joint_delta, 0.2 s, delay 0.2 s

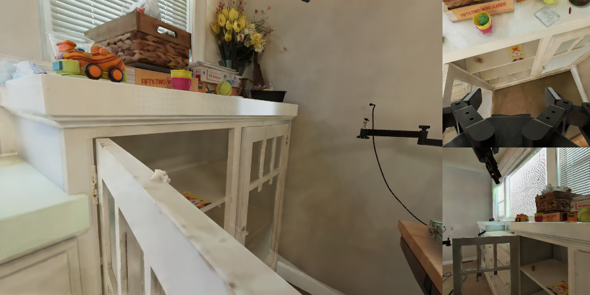R joints -194 -93 127 -152 -94 14, 520 -6 596, 43 -18 -88, -47 -88 -5, 85. Camera 446 502 352, 39 -90 -19, -91 -40 5

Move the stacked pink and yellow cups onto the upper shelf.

R530822448001501402500
